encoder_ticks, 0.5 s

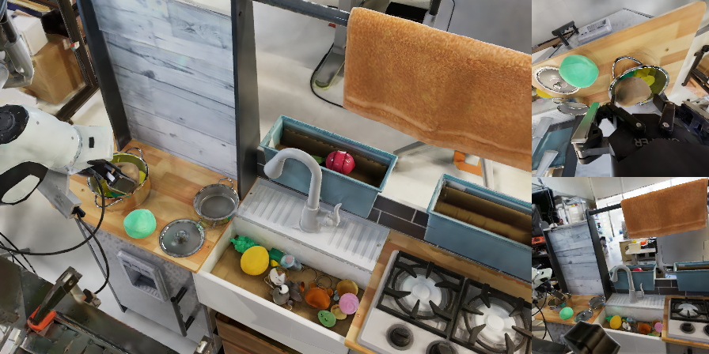R joints 56 63 -21 -100 73 185 -10, 617 283 77, 50 -1 -86, 23 97 12, 84. Camera 150 -336 921, 56 31 -77, 48 -88 0
2689,2769,1809,914,2883,4155,1938,84

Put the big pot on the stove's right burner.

2875,2751,1627,839,2795,4004,2095,44
